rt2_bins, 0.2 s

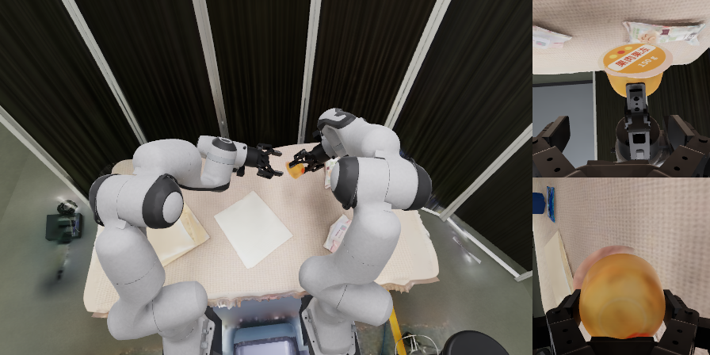R 534 -215 171, -1 74 -67, 0 -67 -74, 63. L 517 -142 236, -4 -90 -42, 100 -7 5, 85. Camera -193 -41 1203, 56 -3 -83, -10 -99 -3

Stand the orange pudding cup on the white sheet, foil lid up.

0 128 128 128 128 128 128 184 131 126 130 126 129 133 0
